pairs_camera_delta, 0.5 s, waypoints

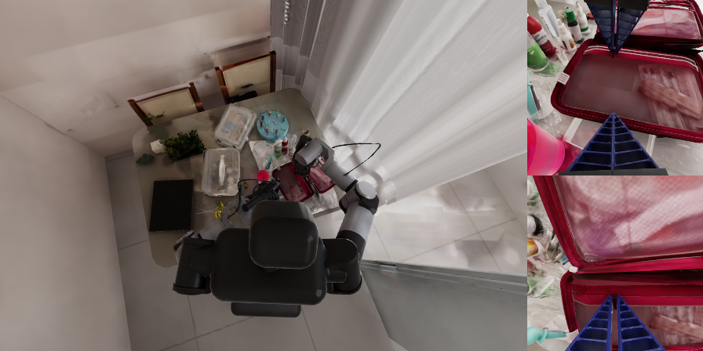R 175 -19 1238, -2 25 97, 46 86 -21, 8. L 82 55 1224, 62 -36 69, 67 71 -23, 0. Camera 1237, 0 -30 -95

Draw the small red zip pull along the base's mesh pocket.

R: position x=+36 y=+65 z=-21 rotation rx=-0.1 ry=+0.0 rz=-0.1 grip=-8 | L: position x=+0 y=+0 z=+0 rotation rx=+0.0 ry=+0.0 rz=+0.0 grip=+1
